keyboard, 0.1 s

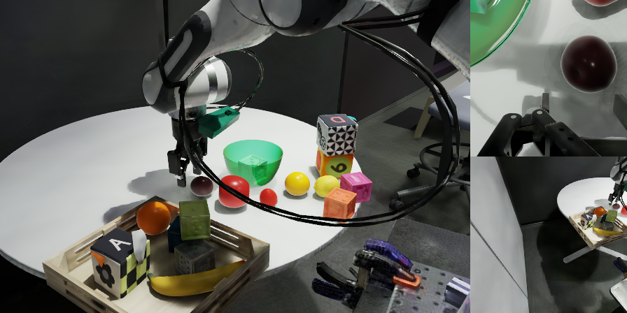R -111 536 973, 0 100 0, -45 0 -89, 69. Camera 570, 0 44 90, 100 0 0

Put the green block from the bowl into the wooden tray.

> d4 r19
